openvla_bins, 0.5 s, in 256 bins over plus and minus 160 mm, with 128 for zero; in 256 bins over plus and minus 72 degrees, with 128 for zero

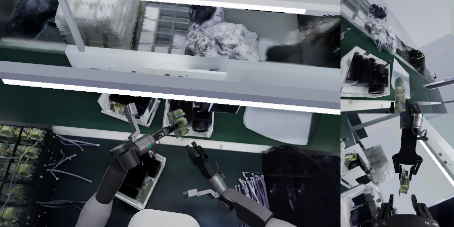R 84 131 1122, -54 -84 10, 46 -39 -80, 40. L 24 43 1113, 69 -38 62, 57 -25 -78, 25. Camera 1291, 2 -44 -90

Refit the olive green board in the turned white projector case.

104 157 131 113 149 104 125 128 134 146 138 116 161 0
